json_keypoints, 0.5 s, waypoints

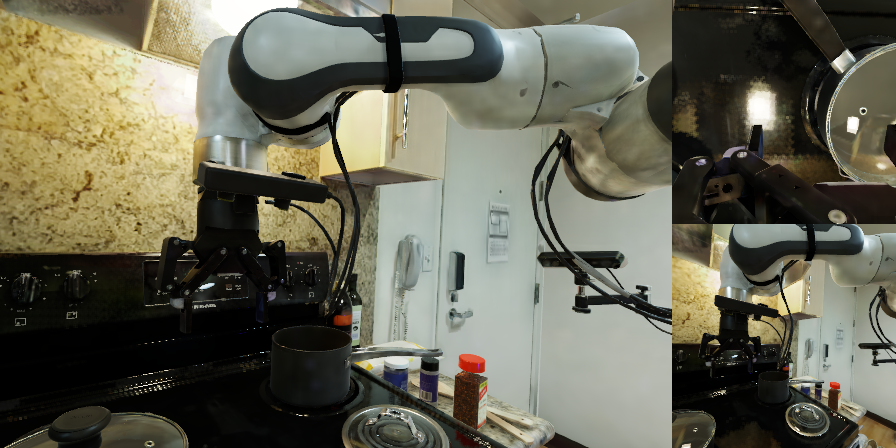R 644 210 293, -8 4 -100, 41 91 1, 87. Camera 344 513 418, 47 -88 1, -88 -47 5
{"arm": {"points": [654.0, 205.3, 412.7, 622.6, 161.4, 292.9, 666.3, 259.5, 293.6]}}

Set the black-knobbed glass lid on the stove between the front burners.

{"arm": {"points": [671.9, 310.9, 420.5, 686.3, 256.0, 301.9, 687.8, 363.7, 301.1]}}
